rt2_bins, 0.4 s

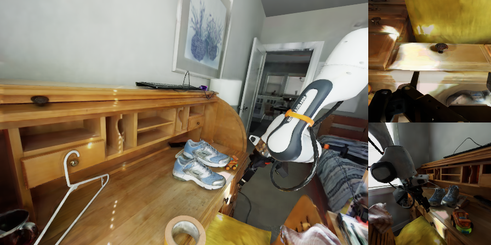R 430 -193 194, 34 -1 -94, 4 100 0, 88. Camera 371 475 592, 50 -83 -25, -84 -54 10

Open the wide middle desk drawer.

0 137 128 87 128 128 128 78
